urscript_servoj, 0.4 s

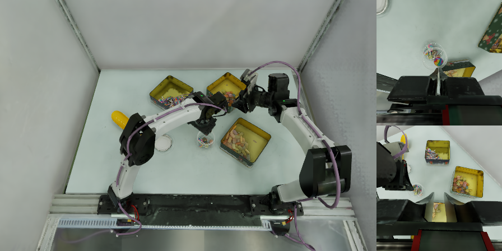R joints 7 83 61 -14 -44 -25, 374 -152 211, 50 76 -42, 83 -56 -2, 28. L joints -51 122 106 -67 -14 -103, 290 -37 109, 27 5 -96, 77 -61 19, 3. Camera -179 13 951, 51 3 -86, 2 -100 -3
servoj([0.1152, 1.4514, 1.0732, -0.2381, -0.7612, -0.4308]) # right
rq_move(173) # right
servoj([-0.8972, 2.1217, 1.8473, -1.1734, -0.2407, -1.7908]) # left
rq_move(247) # left

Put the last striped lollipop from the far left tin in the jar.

servoj([-0.8961, 2.2128, 1.8638, -1.1820, -0.2359, -1.8175]) # left
rq_move(255) # left
